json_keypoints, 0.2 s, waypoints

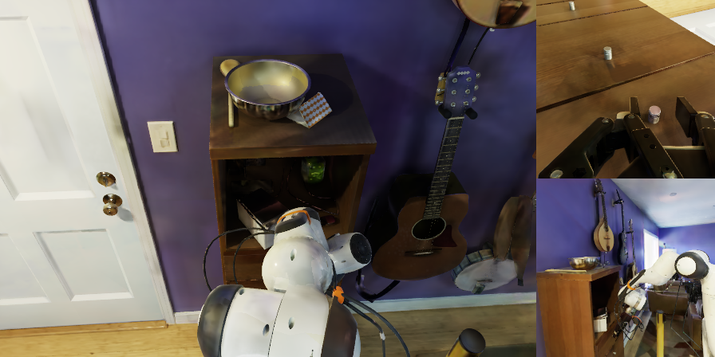R 545 -73 160, 40 43 -81, -6 89 44, 39. Camera -188 0 1212, 73 -2 -69, -1 -100 1
{"arm": {"points": [497.3, -124.6, 257.5, 546.7, -99.9, 146.9, 543.4, -46.8, 173.2]}}

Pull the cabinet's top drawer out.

{"arm": {"points": [501.7, -122.1, 251.9, 550.7, -82.0, 149.5, 549.7, -64.0, 158.0]}}
